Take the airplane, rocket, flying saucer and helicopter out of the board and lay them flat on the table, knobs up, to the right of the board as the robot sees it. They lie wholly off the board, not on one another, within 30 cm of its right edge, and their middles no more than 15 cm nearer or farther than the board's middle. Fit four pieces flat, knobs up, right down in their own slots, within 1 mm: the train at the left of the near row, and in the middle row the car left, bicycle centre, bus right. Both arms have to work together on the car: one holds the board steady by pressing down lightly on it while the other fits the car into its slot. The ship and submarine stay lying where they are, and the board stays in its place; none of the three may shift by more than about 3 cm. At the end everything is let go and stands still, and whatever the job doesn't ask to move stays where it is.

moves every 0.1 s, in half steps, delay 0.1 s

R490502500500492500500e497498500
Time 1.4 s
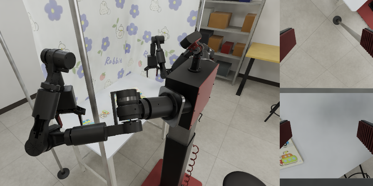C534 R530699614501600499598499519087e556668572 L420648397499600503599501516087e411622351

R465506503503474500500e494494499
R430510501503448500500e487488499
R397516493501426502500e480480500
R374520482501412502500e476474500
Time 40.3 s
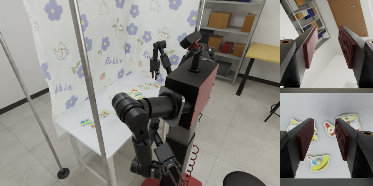C534 R538711632503598518581508442031e576679579 L551708361531506405588461527031e500689374

L399600698590496554500e442502608
L379574754605488557500e434492624
L376526781608482555500e434480628
L390474769601480545500e444470621
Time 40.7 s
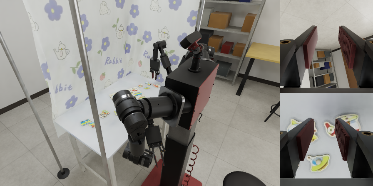C534 R538711632503598518581508442031e576679579 L529725403521571433598485515031e489689393

L415444718582482532500e460468598
L450450637552488517500e475476562
L481476556521496505500e490490524
L497494512
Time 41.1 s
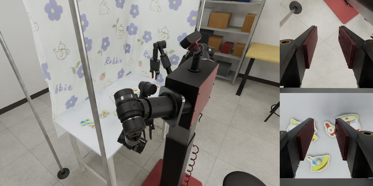C534 R538711632503598518581508442031e576679579 L514717440509597476598496521031e481684410

hold
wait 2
L495502511501494502500e498500501
L479506542505480504500e493496510
L454508587507464507500e485490523
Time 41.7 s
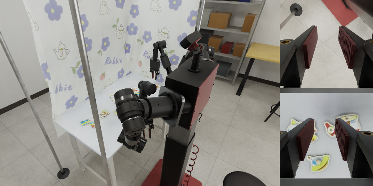C534 R538711632503598518581508442031e576679579 L513717443509597478597497525031e481684411

L422510625511448509500e478482535
L391510650514436512500e473478544
L359506660515430514500e470472551
L331502658516428516500e470466554
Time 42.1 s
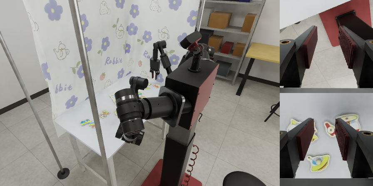C534 R538711632503598518581508442031e576679579 L495720469508599490580499560031e476680418

L312498642516428518500e471464555
L305496620513432518500e475460555
L313496592510440517500e477458554
L331498567506450515500e481460548
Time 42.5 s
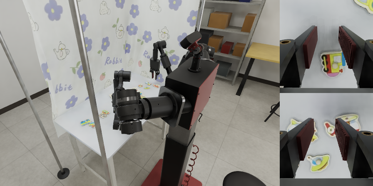C534 R538711632503598518581508442031e576679579 L457720497497600502541499591031e471673429

L357500544504460512500e484462543
L388502529501470509500e488468535
L422504519500480507500e493474527
L458502510499490506500e496484515
